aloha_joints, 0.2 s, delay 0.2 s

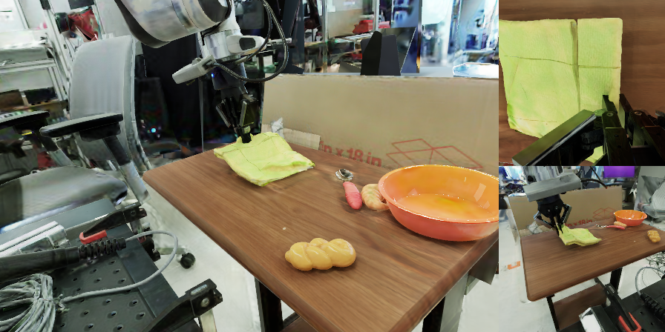R joints 6 38 16 -103 -30 135 39, 610 194 53, 3 -17 -99, -3 98 -17, 9. Camera 273 -385 258, 47 80 -38, 83 -54 -12
[0.101, 0.670, 0.271, -1.795, -0.523, 2.364, 0.676, 0.10]

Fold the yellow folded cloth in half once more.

[0.108, 0.506, 0.359, -1.756, -0.418, 2.135, 0.625, 0.00]
